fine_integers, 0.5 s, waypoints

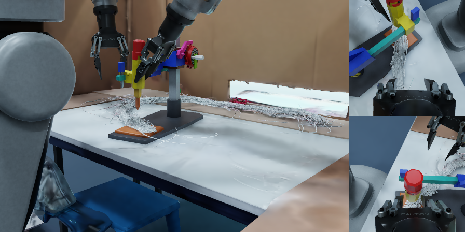R 324 -10 150, -16 55 -82, 95 31 2, 41. L 354 147 139, -10 -22 -97, -91 41 -1, 61. Camera -270 -672 272, 71 66 -24, 68 -73 1
32443,-1036,15028,-15300,-21251,-5035,4086,35434,14707,13927,15850,-24665,2012,6136

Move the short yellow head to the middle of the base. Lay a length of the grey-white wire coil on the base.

33555,-4503,18175,-15340,-21259,-5071,4162,35459,14694,13941,15859,-24648,2012,6182
